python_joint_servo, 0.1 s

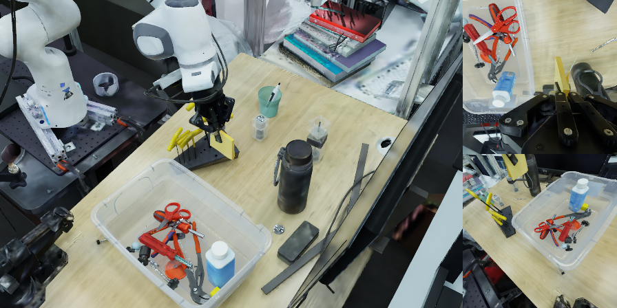R joints -6 0 13 -128 -9 148 20, 603 55 265, 32 -6 -95, 15 99 -1, 3. Camera 1146 -578 1152, -41 51 -75, 78 62 0
arm.servo_j([-0.112, 0.006, 0.223, -2.238, -0.160, 2.583, 0.353])
arm.gripper.move(0.003)

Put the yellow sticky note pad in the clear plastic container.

arm.servo_j([-0.155, 0.071, 0.186, -2.189, -0.111, 2.626, 0.209])
arm.gripper.move(0.000)
